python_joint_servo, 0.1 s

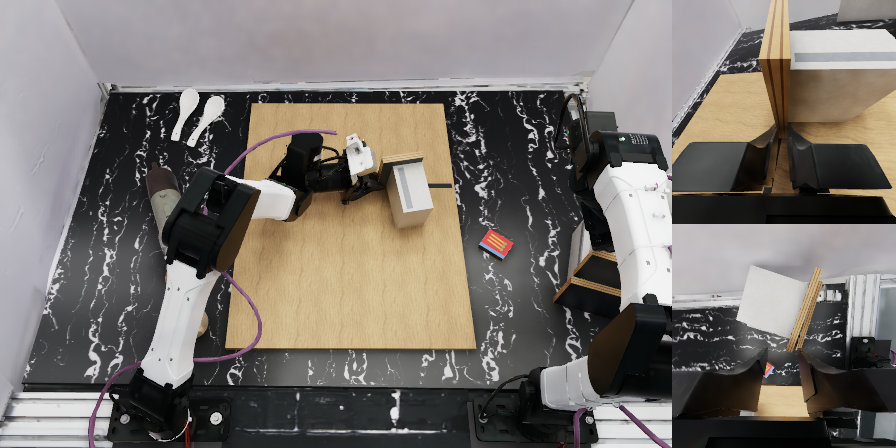R joints -3 82 79 -81 42 86, 249 -414 207, 3 -68 -73, -100 3 -7, 45. L joints -27 135 81 36 49 27, 463 -59 44, 23 -95 -20, -96 -18 -21, 13. Camera -185 28 953, 51 0 -86, 0 -100 0
right.servo_j([-0.052, 1.428, 1.374, -1.415, 0.738, 1.503])
right.gripper.move(0.045)
left.servo_j([-0.469, 2.361, 1.412, 0.621, 0.850, 0.471])
left.gripper.move(0.013)

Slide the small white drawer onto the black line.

right.servo_j([-0.053, 1.455, 1.374, -1.483, 0.789, 1.559])
left.servo_j([-0.494, 2.450, 1.603, 0.534, 0.792, 0.432])
left.gripper.move(0.008)
